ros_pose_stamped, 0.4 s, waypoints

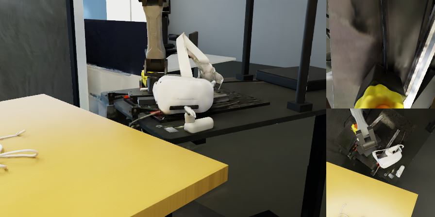R -149 5 110, 0 0 -100, 90 43 0, 37. Camera 1223 -171 347, -95 15 -29, 16 99 0
pose: {position: {x: -0.1489, y: 0.0051, z: 0.1098}, orientation: {x: -0.532, y: -0.847, z: -0.002, w: 0.000}}
gripper: {position: 0.0374}

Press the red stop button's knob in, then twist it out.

pose: {position: {x: -0.1478, y: 0.0043, z: 0.1025}, orientation: {x: -0.681, y: -0.732, z: -0.002, w: -0.003}}
gripper: {position: 0.0246}
